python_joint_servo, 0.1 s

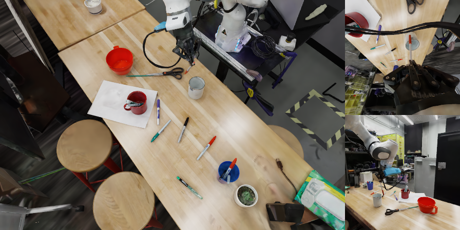R joints 20 -24 -17 -149 30 129 -95, 420 117 230, 8 52 -85, -98 17 1, 6. Camera 886 531 962, -30 -34 -89, -75 66 0
arm.servo_j([0.345, -0.426, -0.292, -2.592, 0.523, 2.244, -1.660])
arm.gripper.move(0.006)

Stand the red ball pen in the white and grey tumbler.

arm.servo_j([0.431, -0.501, -0.380, -2.672, 0.747, 2.248, -1.827])
arm.gripper.move(0.000)
